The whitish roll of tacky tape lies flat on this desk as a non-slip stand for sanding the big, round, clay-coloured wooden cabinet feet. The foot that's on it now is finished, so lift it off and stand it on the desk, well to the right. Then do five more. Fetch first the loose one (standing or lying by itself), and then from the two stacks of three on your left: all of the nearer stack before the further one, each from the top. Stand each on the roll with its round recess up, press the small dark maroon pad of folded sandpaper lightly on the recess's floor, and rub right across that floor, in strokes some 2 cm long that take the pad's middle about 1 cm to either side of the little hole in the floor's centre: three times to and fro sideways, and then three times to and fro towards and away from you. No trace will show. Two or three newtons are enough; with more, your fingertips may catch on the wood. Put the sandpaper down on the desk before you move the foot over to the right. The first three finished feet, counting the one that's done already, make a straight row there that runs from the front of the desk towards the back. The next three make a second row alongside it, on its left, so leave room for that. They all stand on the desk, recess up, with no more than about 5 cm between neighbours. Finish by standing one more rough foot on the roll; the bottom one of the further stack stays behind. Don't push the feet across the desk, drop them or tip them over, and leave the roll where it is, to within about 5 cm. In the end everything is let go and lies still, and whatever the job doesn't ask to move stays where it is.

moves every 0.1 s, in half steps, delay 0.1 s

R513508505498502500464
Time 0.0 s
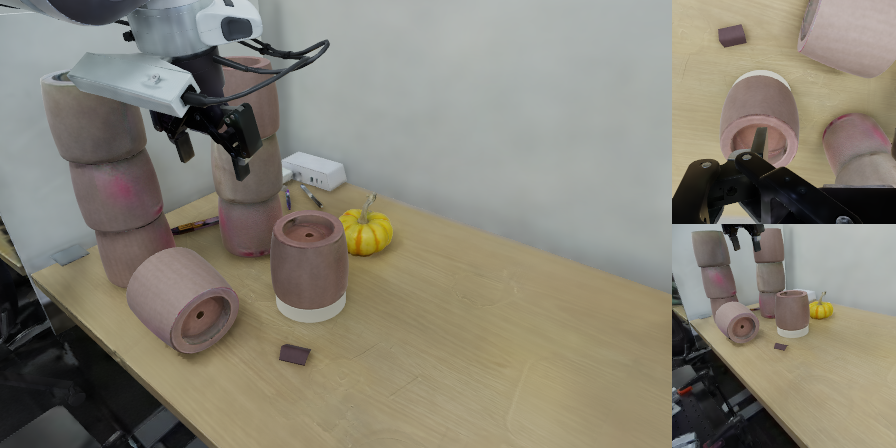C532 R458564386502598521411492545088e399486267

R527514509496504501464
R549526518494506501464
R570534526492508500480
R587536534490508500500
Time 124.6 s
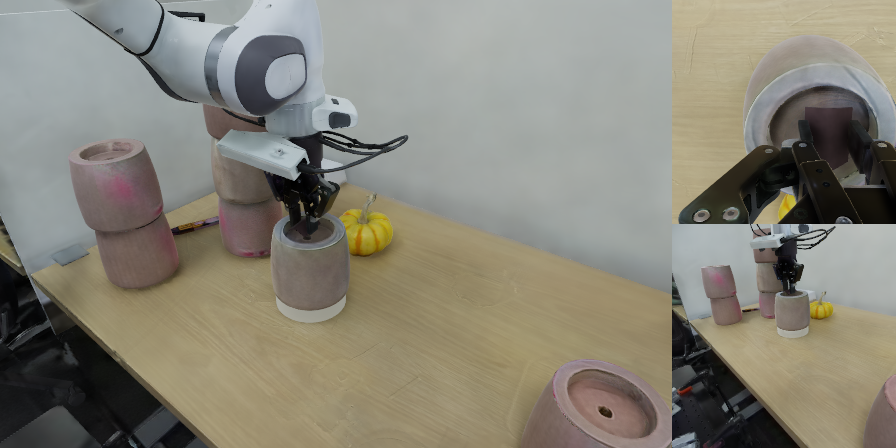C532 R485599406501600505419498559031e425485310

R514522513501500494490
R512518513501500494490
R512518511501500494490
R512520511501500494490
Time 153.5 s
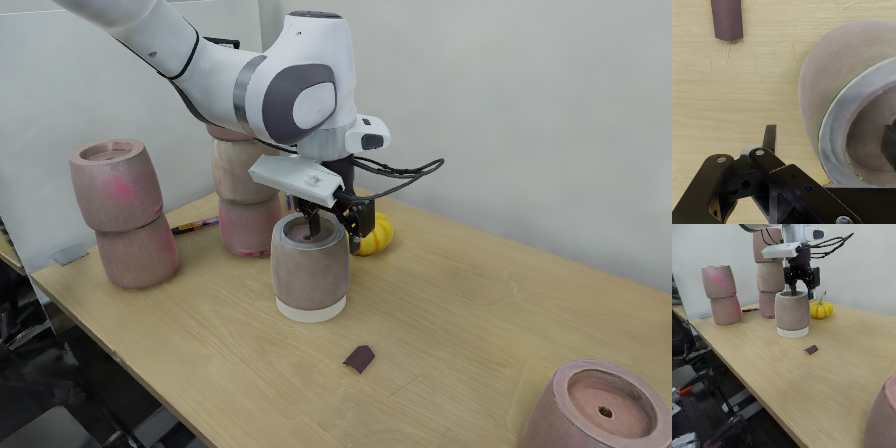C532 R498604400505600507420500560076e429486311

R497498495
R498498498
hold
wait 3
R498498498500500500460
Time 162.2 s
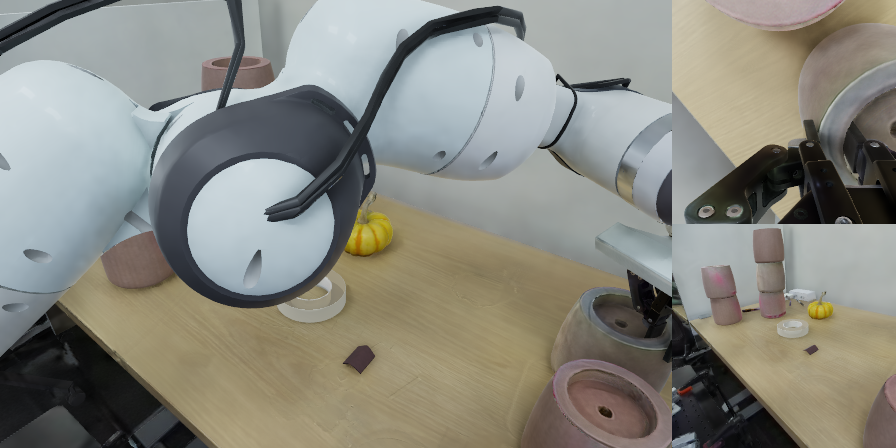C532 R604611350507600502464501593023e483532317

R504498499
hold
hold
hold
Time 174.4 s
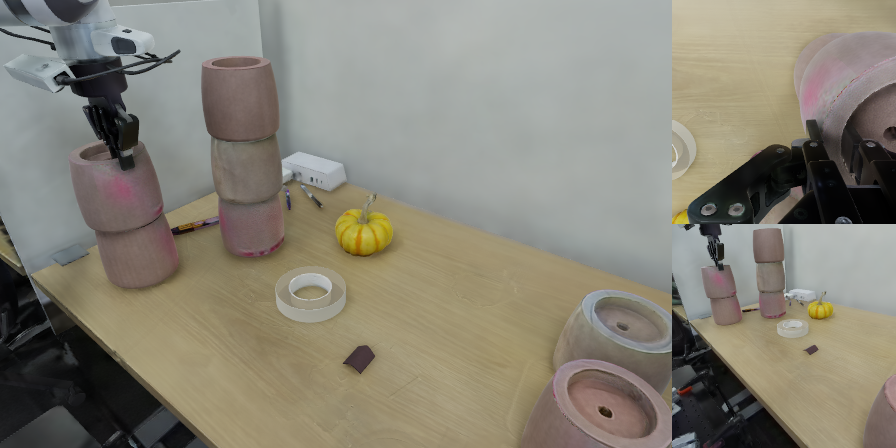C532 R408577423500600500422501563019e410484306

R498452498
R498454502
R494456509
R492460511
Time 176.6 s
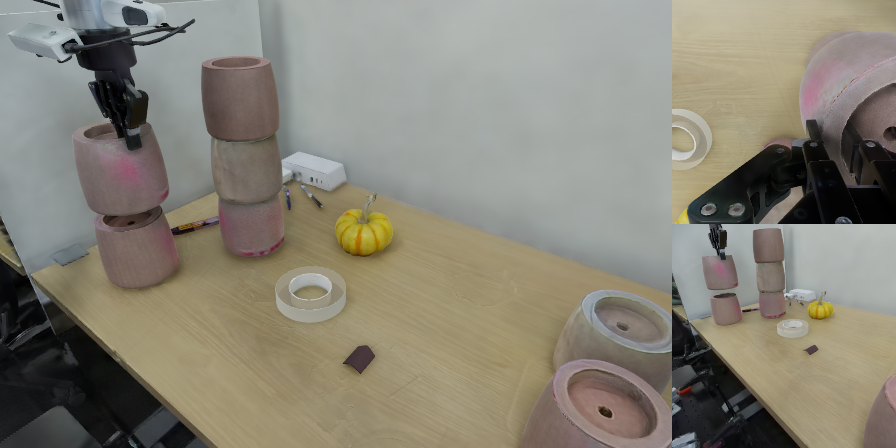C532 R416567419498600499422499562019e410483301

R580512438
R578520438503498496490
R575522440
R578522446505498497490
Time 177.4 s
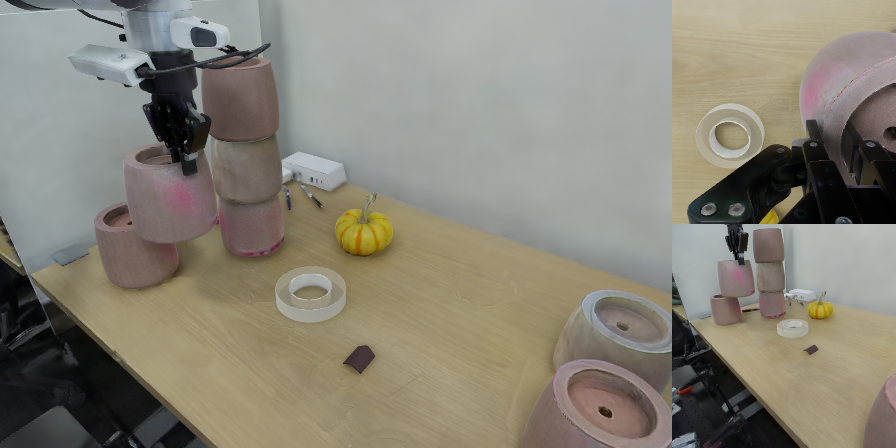C532 R442573405498600497421500561019e410482294

R586522468505498495490
R589522475505498495490
R589524481503498495490
R592526488503498495490
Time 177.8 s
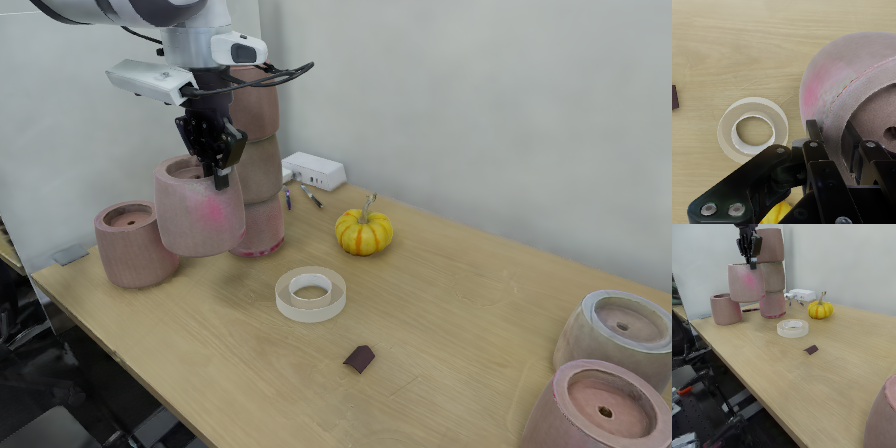C532 R455576401497600499421498561019e411482294

R596530497501498494490
R599534503501498494490
R602536510500498492490
R605534515500496492490
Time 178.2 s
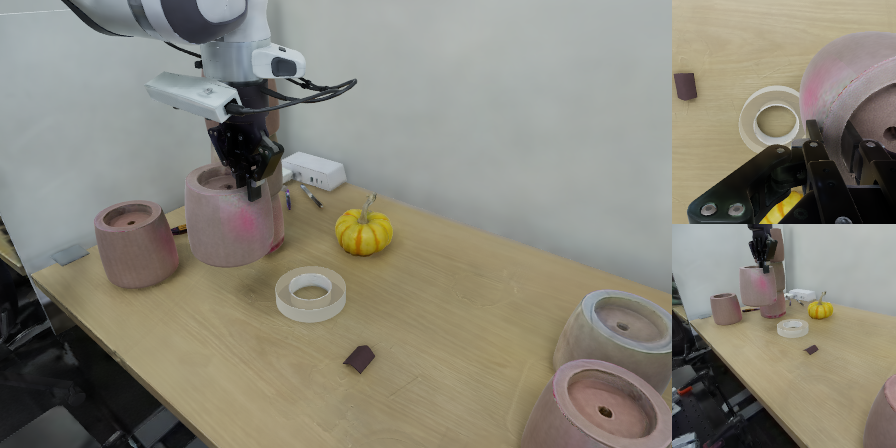C532 R467580398496600501421497561019e414482296

R607530517498496491490
R609530516498496491490
R609532516496496491490
R605538515496496491490
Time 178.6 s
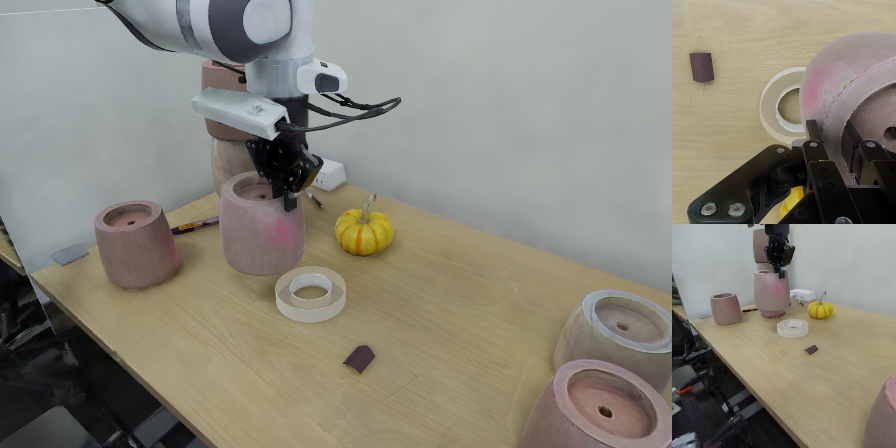C532 R481584399496600502421496561019e420483301

R599542514496496491490
R571534514495496493490
R556540513495496493490
R542540513495496493490
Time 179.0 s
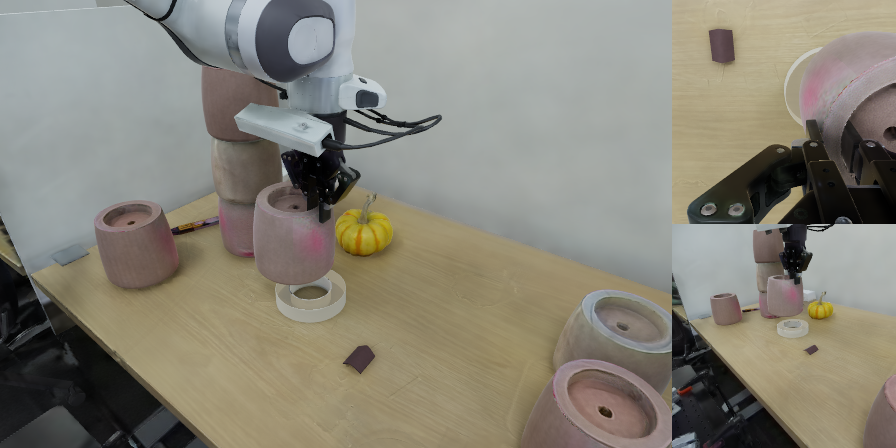C532 R492589399496600502421496561019e425485307

R533534511498496491490
R523536507498496491490
R517534505497496493490
R512532502495496493490
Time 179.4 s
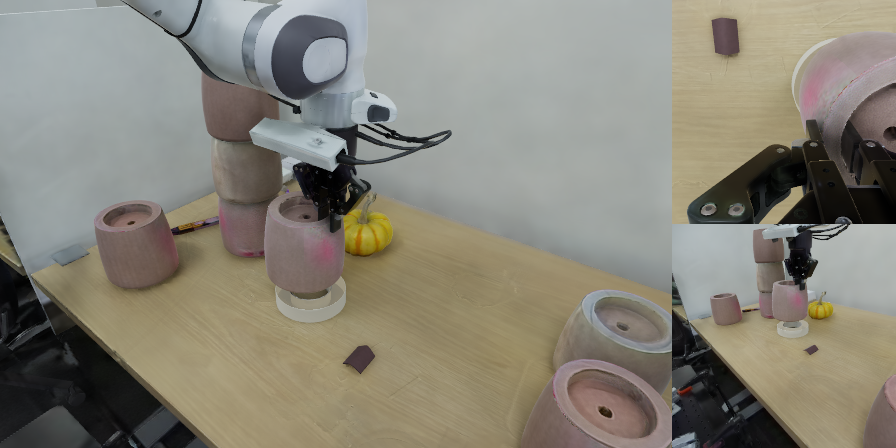C532 R496595400497600501421496561019e428486311

R510526502495496493490
R508524502497496493490
R508524502498496491490
R508524500498496491490
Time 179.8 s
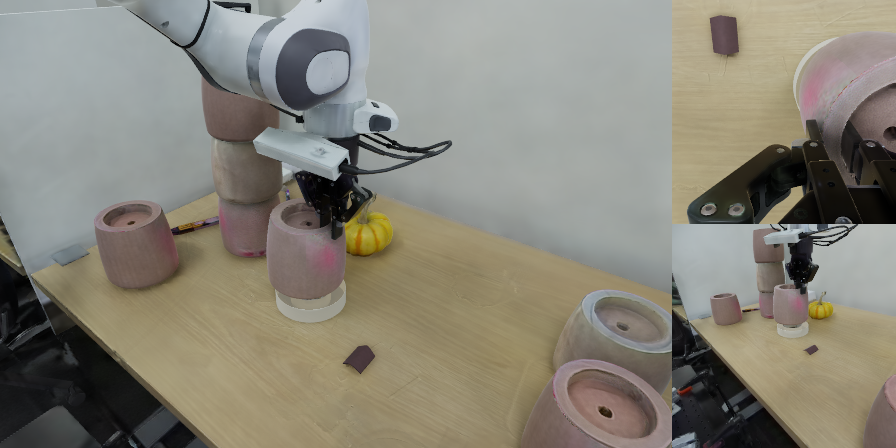C532 R497598401496600501421497561019e430487313

R506522499497496493490
R505524497497496493490
R503524496497496493490
R503520496497496493490
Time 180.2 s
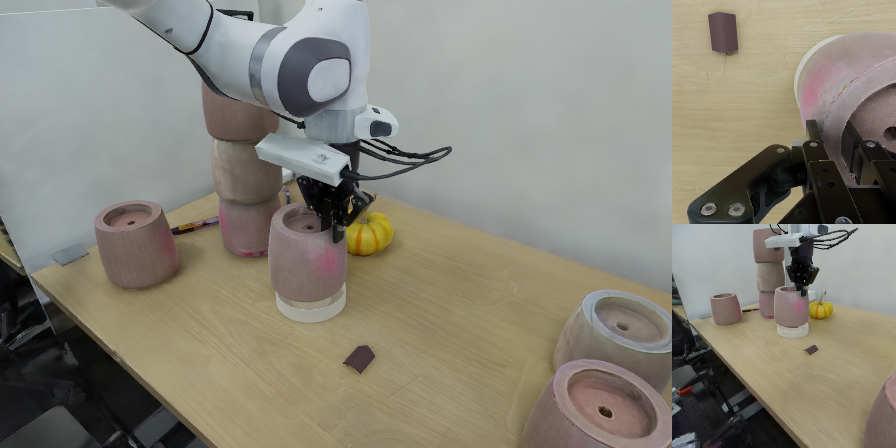C532 R497600401497600501420497561019e430487314

R503516496497496493490
R503510496497496493490
R503508496497496493490
R503506496497498493490
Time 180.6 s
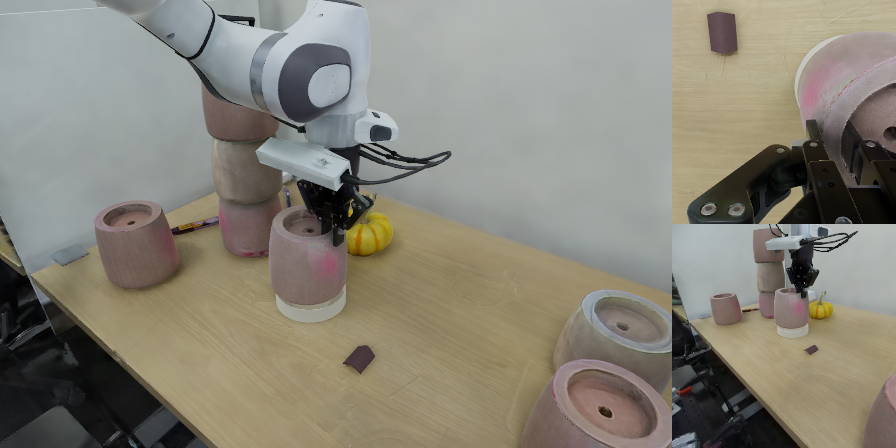C532 R497601401497600501420497561019e431488314

R503506496497498493490
R503506496497498493490
R500506498
R496504499
R496500501
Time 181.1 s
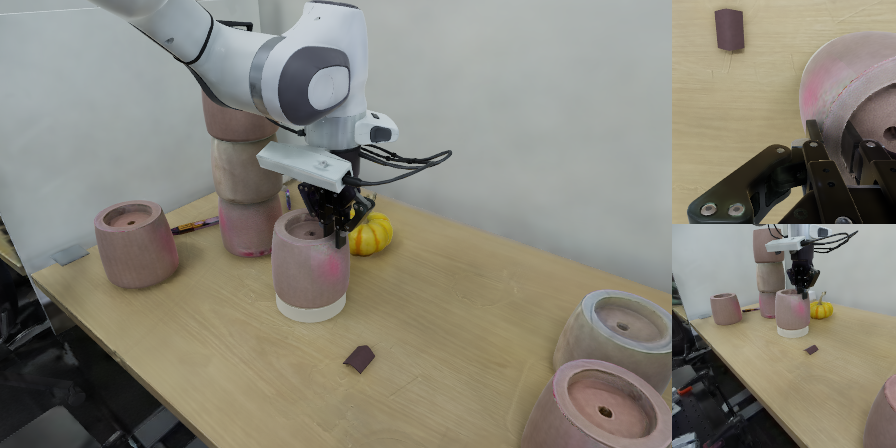C532 R498602400499600500419499559019e431488314

R495498503
R495498503
R495498503
R496498501
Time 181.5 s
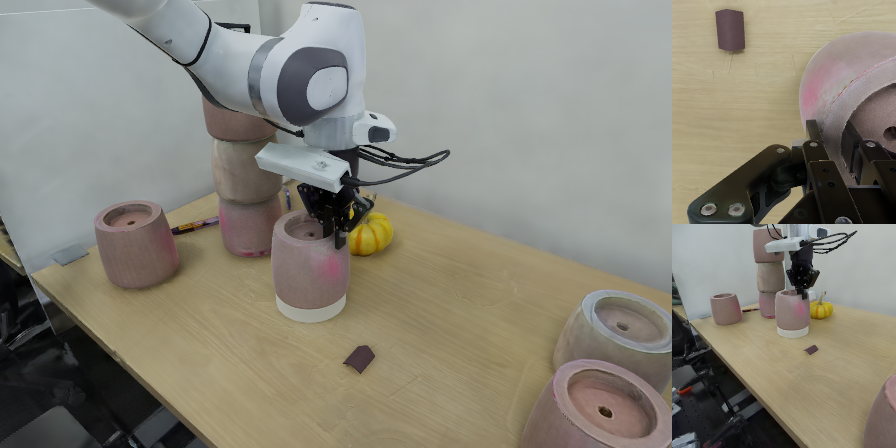C532 R498602400500600500419500559019e431488314

hold
hold
hold
hold
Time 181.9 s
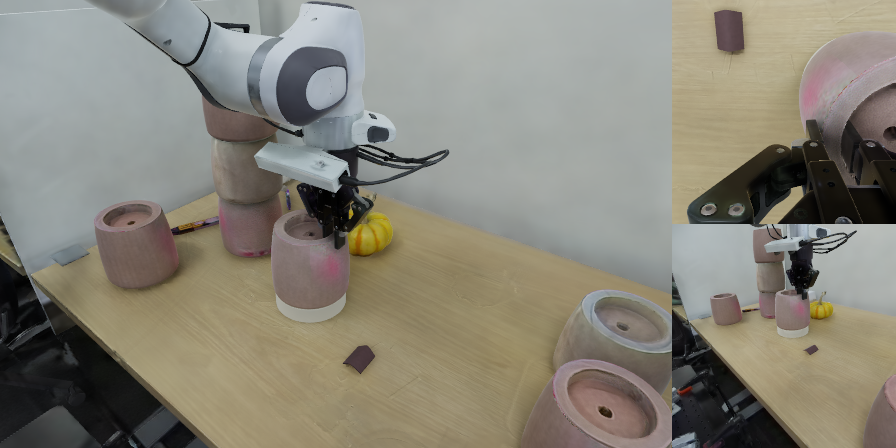C532 R498602401500600499420500560019e431488314

R498498500500498500540
R500498498500500500540
R503498496500500500540
R501502494500500502539
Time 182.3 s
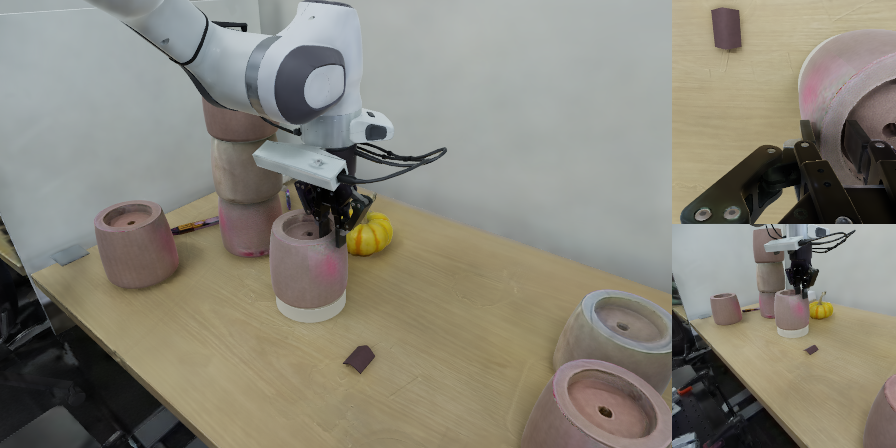C532 R497601402500600500420500560035e430488314

R500492492498500502527
R498482489497500504514
R502458482
R505436475495500503500
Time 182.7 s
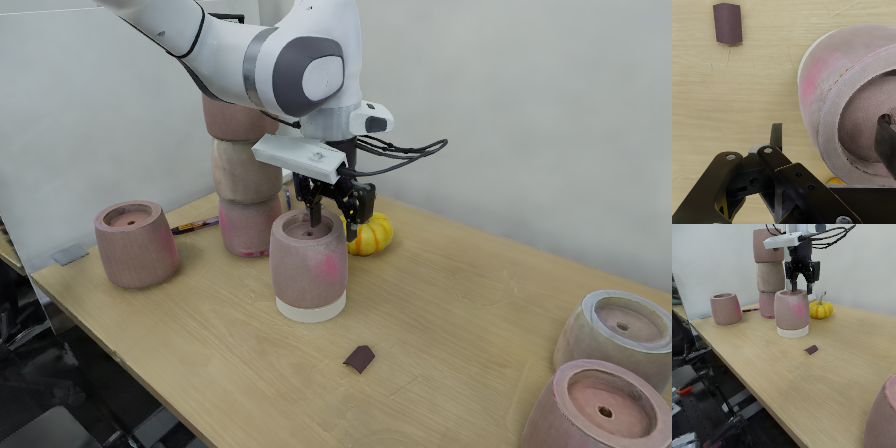C532 R498599402501600501420500560068e429487313

R514444450495500505500
R523460427495500505500
R531488408493498505500
R532510398493496505500
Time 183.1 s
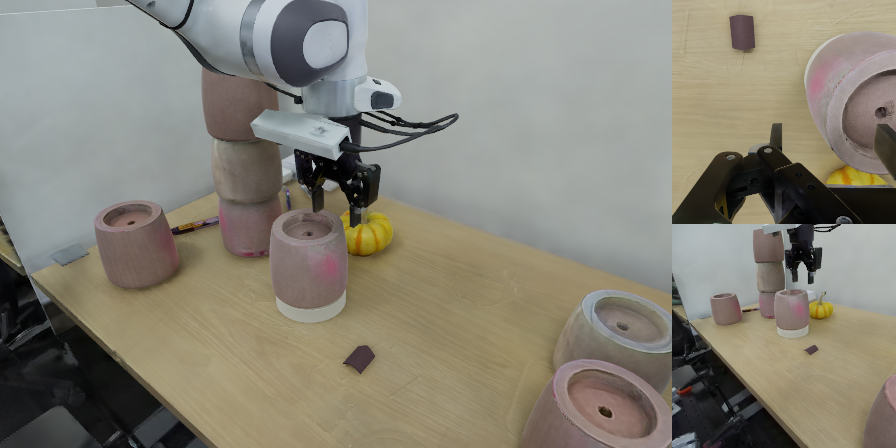C532 R500589397501600501421500561068e427485308

R529530396493494505500
R525538397493494505500
R523552407495492503500
R521562414495492503500
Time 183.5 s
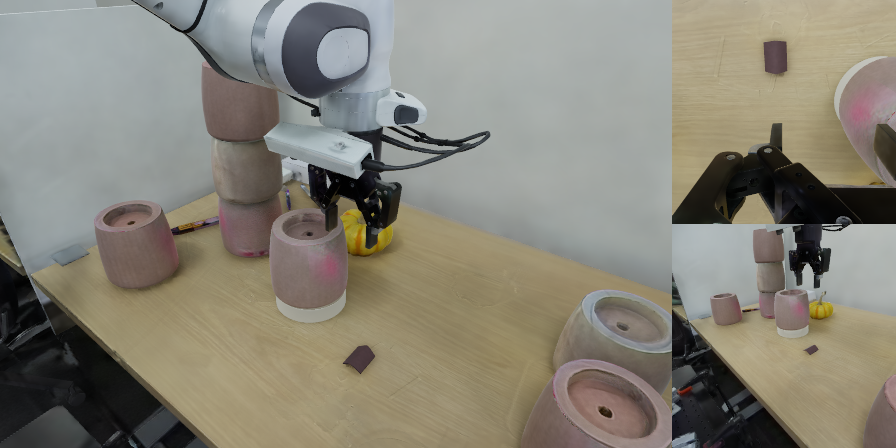C532 R504591385499600499422500562068e426484304

R518576430498492502500
R516588442498492502500
R513596458498492502500
R510604469496494501500
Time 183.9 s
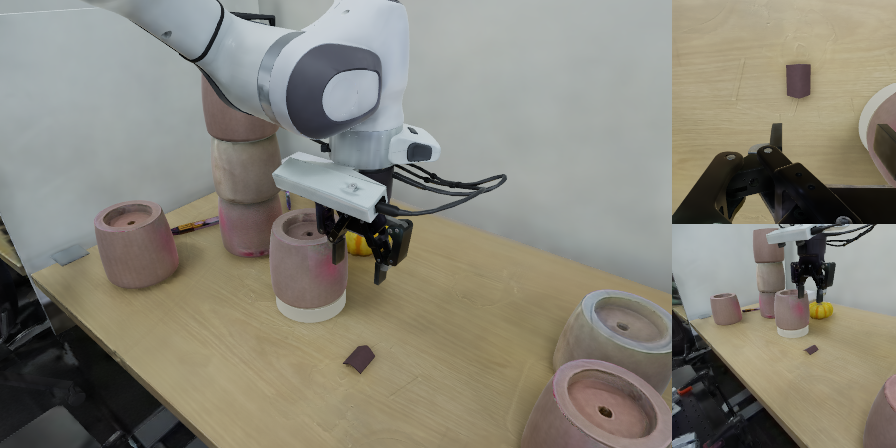C532 R507598375498600498421499562068e426484303

R511612484495494503500
R512618490495494503500
R513622494495494503500
R513622496495494503500
